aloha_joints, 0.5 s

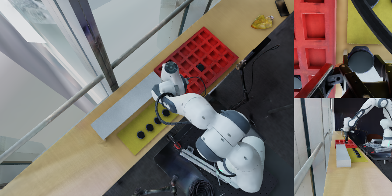R joints 34 31 -39 -117 28 141 -25, 594 -44 112, 1 -3 -100, -4 100 -3, 48. Camera 341 362 1466, 20 -19 -96, -67 -74 1
[0.599, 0.540, -0.675, -2.047, 0.494, 2.461, -0.430, 0.55]

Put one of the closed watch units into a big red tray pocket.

[0.393, 0.647, -0.634, -1.873, 0.545, 2.370, -0.611, 0.09]
